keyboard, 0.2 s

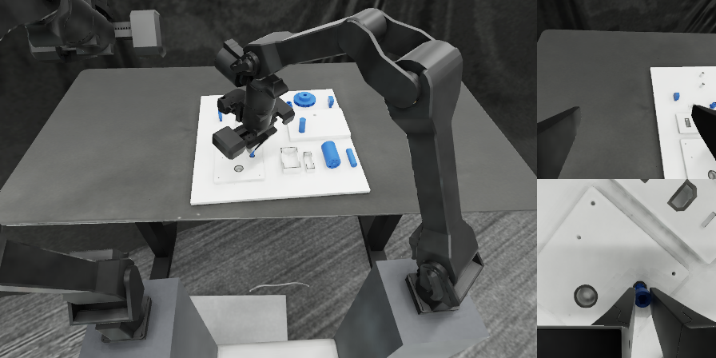R -43 488 511, -16 98 14, 71 2 70, 9. L -256 256 509, -5 66 75, 100 0 7, 86. Camera 533, -1 76 65, 100 1 0

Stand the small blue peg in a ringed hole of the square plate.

R> f3 x6
